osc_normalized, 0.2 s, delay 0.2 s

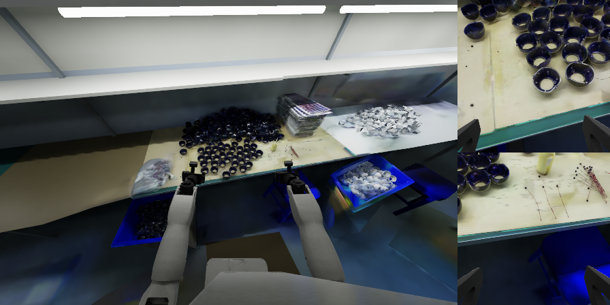R 600 -292 197, 79 -9 -60, -1 -99 13, 89. L 599 279 194, 80 5 -60, -3 -99 -12, 89. Base. Camera 157 62 913, 65 0 -76, 0 -100 0

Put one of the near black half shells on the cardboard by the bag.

[0.000, 0.000, 0.000, 0.000, 0.000, 0.000, -0.98, 0.000, 0.000, 0.000, 0.000, 0.000, 0.000, -0.98, 0.061, 0.016, -0.021]
